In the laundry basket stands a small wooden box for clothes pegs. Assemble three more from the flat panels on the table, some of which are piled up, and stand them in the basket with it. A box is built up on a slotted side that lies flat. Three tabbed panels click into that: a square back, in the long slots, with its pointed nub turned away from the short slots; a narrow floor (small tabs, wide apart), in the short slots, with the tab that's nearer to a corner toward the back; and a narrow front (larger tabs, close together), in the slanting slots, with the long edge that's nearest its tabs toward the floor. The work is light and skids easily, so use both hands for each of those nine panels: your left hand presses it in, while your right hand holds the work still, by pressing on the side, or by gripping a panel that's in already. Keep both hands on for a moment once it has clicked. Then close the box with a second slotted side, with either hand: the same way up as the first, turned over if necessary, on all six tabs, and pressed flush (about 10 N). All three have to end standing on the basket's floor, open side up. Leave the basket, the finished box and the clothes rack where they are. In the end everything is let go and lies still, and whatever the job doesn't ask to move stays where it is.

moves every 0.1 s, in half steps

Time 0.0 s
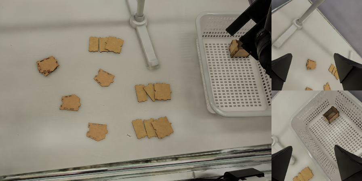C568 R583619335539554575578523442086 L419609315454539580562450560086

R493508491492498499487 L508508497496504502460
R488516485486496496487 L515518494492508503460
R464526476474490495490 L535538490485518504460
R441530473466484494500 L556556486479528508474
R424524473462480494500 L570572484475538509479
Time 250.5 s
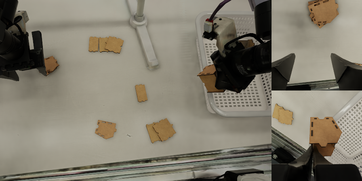C568 R566636309468591527569503572002 L444661320502598518598494520073

R580500503480494478499 L516512520473470503500
R586500506480496478499 L516514522473470505500
R586502508478496477499 L514514522475470507500
R584502505478496477499 L515512526477472507500
R585508512481496476499 L515518526481476506500
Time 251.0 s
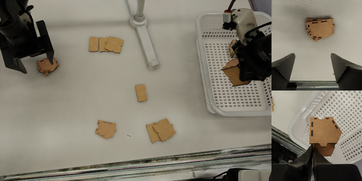C568 R583634315480596520570499571002 L446665330498600505592500539073

R585514514483496476499 L515524524483482504500
R579518515485498476499 L514524520487486505500
R575536516485498476499 L511526509489490505500
R569552516483498474499 L510524499491494505500
R559554513485498476499 L509518493492498503500
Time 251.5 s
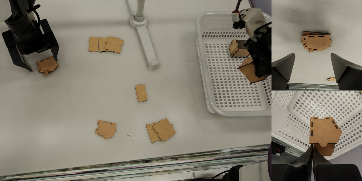C568 R595637319492599514570496571002 L447670335497600499588503547073

R557568512485498476499 L509512493494500503500
R554580506483498476499 L509508493
R548584499480498478499 L509502493
R542588499480498482499 L509500495
R538580498482500484499 L509500495
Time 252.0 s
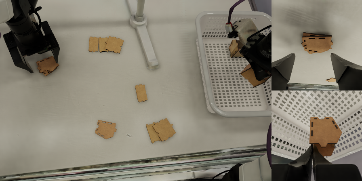C568 R604651323504600506568493573002 L448672335497600497588504547073

R533570496485500486499 L509500493
R525556493487500489499 L509500495
R517548488487500490499 L507500495
R514544485487500492499 L503500494
R510542481487500494499 L498500496
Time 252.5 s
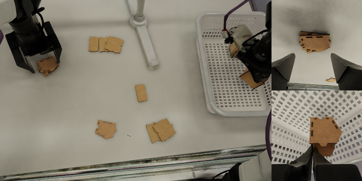C568 R607658324508600504568491573002 L449672334496600497588505546073

R509542477486500496499 L496500496
R507538477486500496499 L498500496
R506532479486500496499
R505532476486500496499
R503532472486500498499
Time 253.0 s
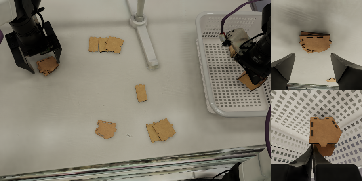C568 R607662324509600503568492573002 L449672334496600497588505546073

R503530470486500498499
R503526472486500498499
R503522476488500499499
R503520476488500499499
R503518474486500498499
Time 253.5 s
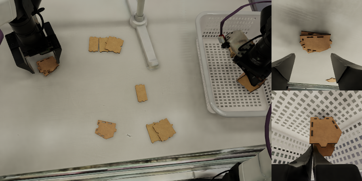C568 R607663324509600502568492573002 L449672334496600497588505546073

R503518474486500498499
R503518474486500498499
R503516476488500499499
R502510480490500499499
R503502488
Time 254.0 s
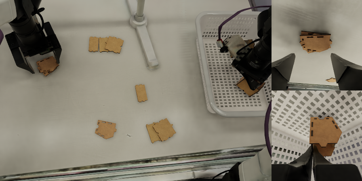C568 R608665321509600498568495573002 L449672334496600497588505546073

R501498494
R500498496
hold
hold
hold
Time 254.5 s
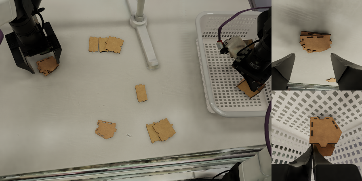C568 R608665320510599496568497573002 L449672334496600497588505546073

hold
hold
R500500504 L500500502500500500489
R501502506504500500499 L500500502500500500489
R501508506 L502504502500498500492
R501514506 L502506502
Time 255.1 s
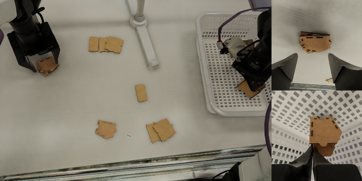C568 R608665320509599496568497574002 L449672335496600497588505546063

R499518506 L504508504
R498522502 L503508506
R498518502 L505510509
R498514502 L505510509500498498500
R500510504 L505512507
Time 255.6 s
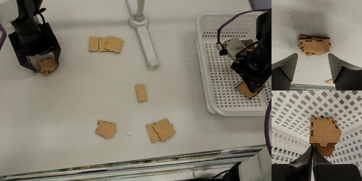C568 R608667320510599496568496573002 L449674335495600496588506547063

R498510504 L504514504
R498508504500500500521 L504514504
R498506504500500500521 L504514504
R496498496498500500518 L502512504
R495486491496500502500 L502512502
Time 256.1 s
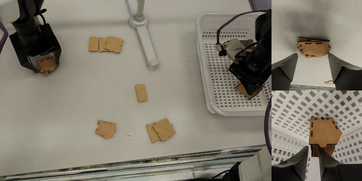C568 R608668320509599495568497574022 L449675335495600496588506547063

R495470491 L502512500
R497458492 L502512498
R498450500 L502512496
R498454502 L500512496
R498458502 L500510496
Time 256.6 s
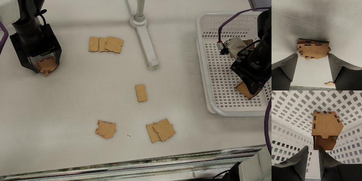C568 R608664319509599492568500574022 L449676336495600496588506548063

R498460504506500499500 L500506496
R499458506508500499500
R499458510510500499500
R501456512510500499500
R501458512512500497500
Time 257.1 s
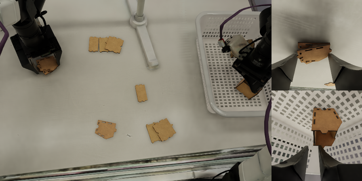C568 R608662319509599491568500574022 L449677335496600496588505548063

R501462512510500497500
R499468508510500499500
R499470508510500499500
R499472506510500499500
R499472506508500499500
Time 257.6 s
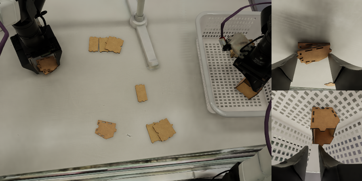C568 R608661320509599493568499574022 L449677335496600496588505548063

R499472506508500499500
R499474506508500499500
R499482506506500499500
R498494502
hold
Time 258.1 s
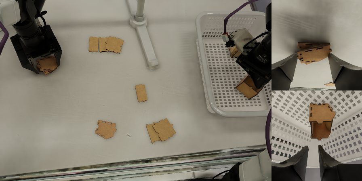C568 R608657321510599497568496573022 L449677335496600496588505548063

R498506500
R498506500
R498506500
R500506500
R500506500
R500506500
R500506500
R500506500
R500506500
R500504500 L500498500
R500504500 L500496500
R500504500 L500494500
R500504500 L500494502
L500494502
L500494502
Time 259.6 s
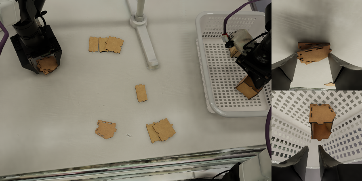C568 R608657321510599496568496573022 L449677335496600496588505548063

L500494502
L500494502
L500494502
L500494502
L500494502
L502494502
L502494504
L501494506
L501494508
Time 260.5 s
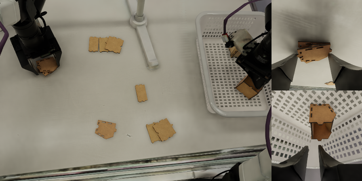C568 R608657321510599496568496573022 L449677334496600495588506548063

L501496508
L501496508
L501496508
L501496508
L501498508
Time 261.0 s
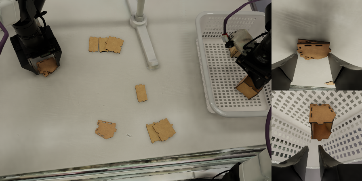C568 R608657321510599496568496573022 L449676335496600495588506548063

L501498506
L502498504
hold
R492498499504506504540
R482496498505512507540
R466488498509522513540 L500500502500500500494
R452478497514530518514 L500500502500500500494
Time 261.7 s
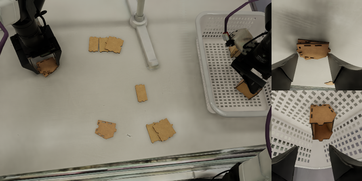C568 R607657320508600497572496569068 L449676335496600496588506548059

R438466497519536524510 L500502502500500500493
R428452498523540527500
R420444497525542529500 L500504498500500500489
R416446495524542533500 L500504498500500500490
R414448492522540537500 L500504498498500500491
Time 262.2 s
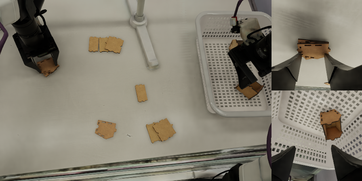C568 R597651320497600509587499549074 L449676335496600496588505548046

R415452490520540538500 L500504496
R414452496520540540500 L499496492496500502500
R412454498520538540500 L498490486494500501500
R411458504521538543500 L501468488496502500500
R409464508521536545500 L505448492498502498500
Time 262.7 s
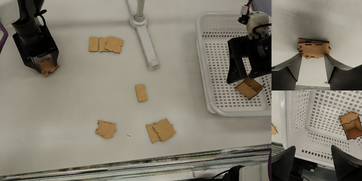C568 R586645319483597519595510529074 L449676335496600496588506548045

R407470508521536547500 L518432504509504489500
R406474510519534546500 L529422513518506480500
R405476507519532548500 L540430504526512469500
R406476510518530550500 L549442497528516463500
R406474512518528552500 L552460484531520457500
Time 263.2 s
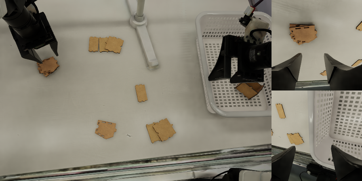C568 R572644317468590531595531508074 L453662337506600508589491545045

R406472514518526554500 L555472480533522455500
R406468514516524554500 L556474484535524456500
R406468514516524556500 L559470491539526454500
R408462512514520558500 L561466497543528455500
R408460512513518560500 L561466497545530457500
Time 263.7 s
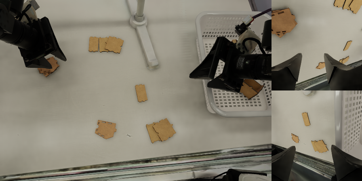C568 R557644316451577541582557491074 L462656329533591524587461529045

R408454512511514560500 L559464495547532457500
R408450510511512562500 L559462497547532459500
R409446508509508561500 L559462493549534459500
R411442506509506561500 L561460493551536461500
R413438506507502561500 L559458491551536461500
